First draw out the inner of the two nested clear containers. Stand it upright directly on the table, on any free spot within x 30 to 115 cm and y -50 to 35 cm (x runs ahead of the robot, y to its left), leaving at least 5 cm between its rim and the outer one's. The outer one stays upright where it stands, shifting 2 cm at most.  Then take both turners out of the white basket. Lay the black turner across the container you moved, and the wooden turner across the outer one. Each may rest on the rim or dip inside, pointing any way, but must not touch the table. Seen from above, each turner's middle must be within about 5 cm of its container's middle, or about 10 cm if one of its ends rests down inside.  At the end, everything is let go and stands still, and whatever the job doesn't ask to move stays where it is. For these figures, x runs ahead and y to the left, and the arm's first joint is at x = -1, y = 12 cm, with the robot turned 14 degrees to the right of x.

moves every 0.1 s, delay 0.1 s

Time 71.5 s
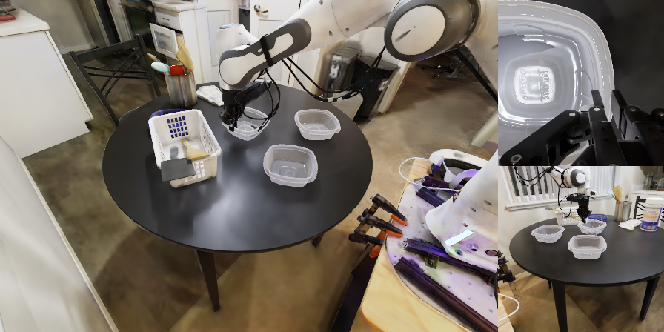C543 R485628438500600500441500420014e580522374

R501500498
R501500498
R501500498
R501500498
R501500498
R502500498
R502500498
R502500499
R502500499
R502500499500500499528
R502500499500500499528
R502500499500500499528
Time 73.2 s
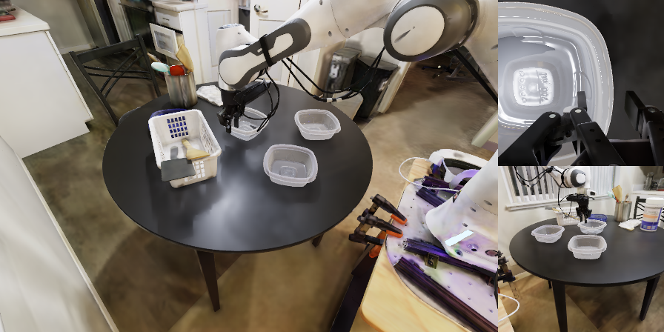C543 R485629437500600499441499419042e580522374

R501498501
R501498501
R501498501
R501498501
R501498501
R501480501
R500462501
R500441500501505502500
R500427500502511503500
R493430486502516504500
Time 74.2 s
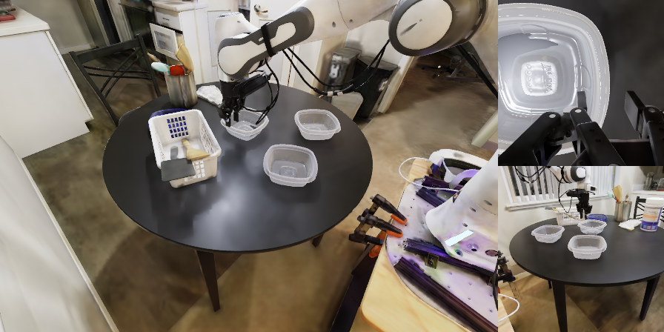C543 R484616438499600500438500422042e581518373

R486438471502518505500
R480463457501516505500
R478485450500513503500
R478500450500511503500
R478506455500510503500
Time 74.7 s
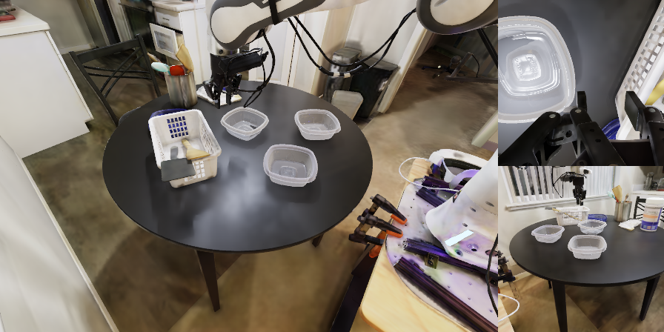C543 R476599426494600503424498435042e583510366

R477507459501510504500
R475505461502509504500
R474504461502509504500
R473504461502509504500
R474505464502508505500
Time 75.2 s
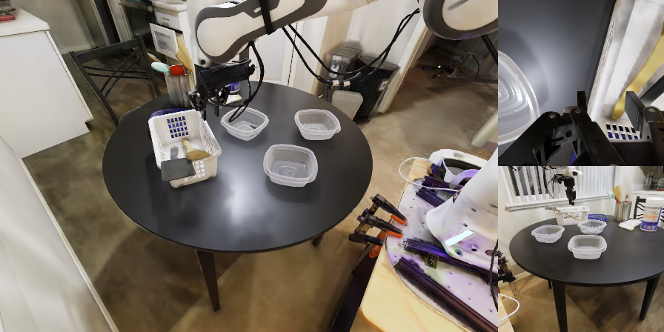C543 R466600408493600504417496444042e580510359

R479505475502506504500
R482506481502505504500
R484507485502505503500
R484507487502505503500
R483507488502504503500
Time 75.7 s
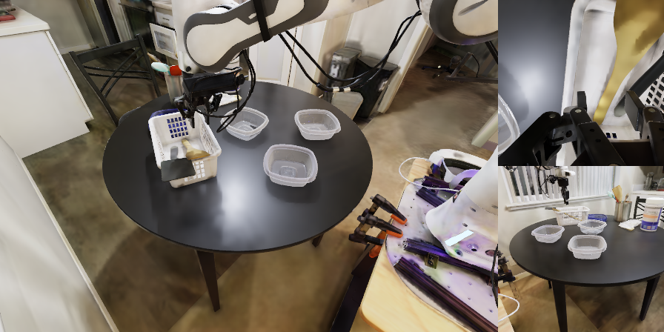C543 R462600399491599505413495450042e578510355

R483507490503503503500
R484506493503502503500
R484506495503502503500
R485506497503502503500
R484506497503502503500
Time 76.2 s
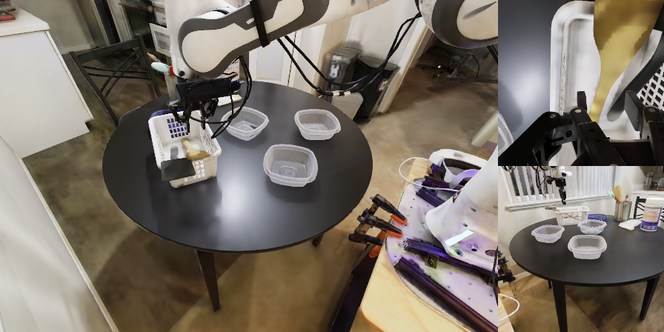C543 R460600395491599506412494453042e578510353

R484506497503501503500
R486506499502501503500
R487505501502500503500
R489505503502500502500
R489505504502500502500
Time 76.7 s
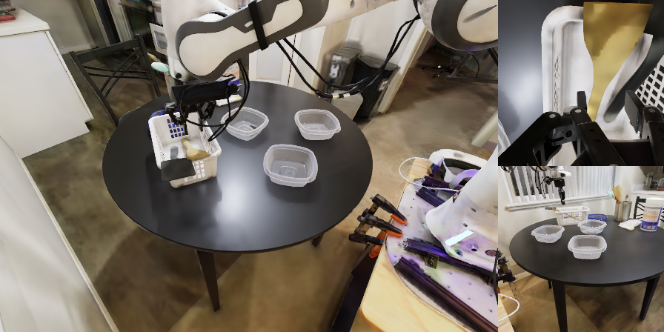C543 R458600393490599506412494454042e577511352

R489505503502500502500
R490505503502500502500
R491505503
R494504502
R496502501
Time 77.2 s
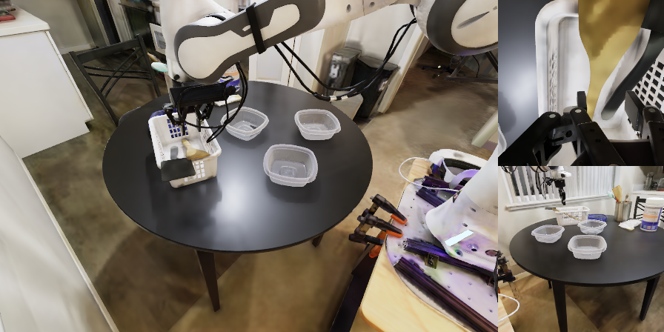C543 R456602394489599507412493453042e576512352

hold
hold
R501498500
R502499500
R502499500
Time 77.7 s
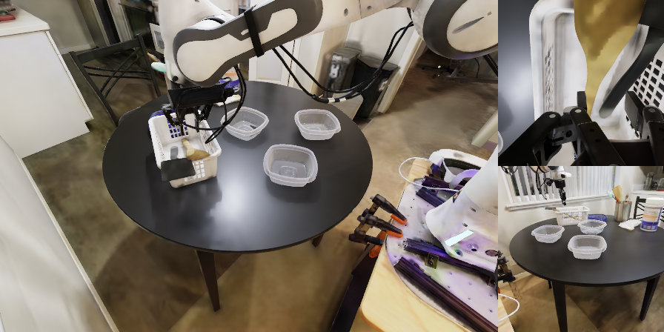C543 R455602394488599508412493453042e575514352

R502500499
R502500499
R502500499
R502500499
R502500499
R498514502503499499504
R495528505506499498500
R494529505505499498500
R491534506506499499500
R489532507506499499500
R489528509506499499500
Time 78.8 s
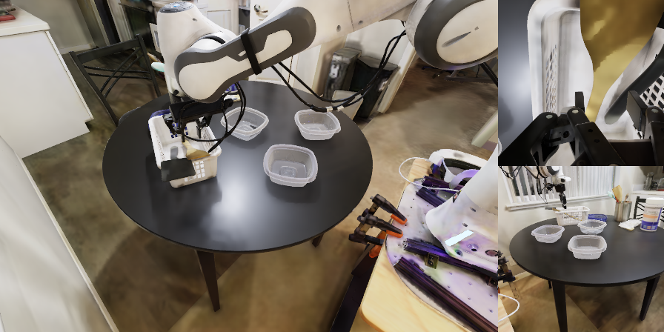C543 R455611395491599514412498452046e573517352

R489525508504499500500
R489521507
R490518507
R492511506
R493509505
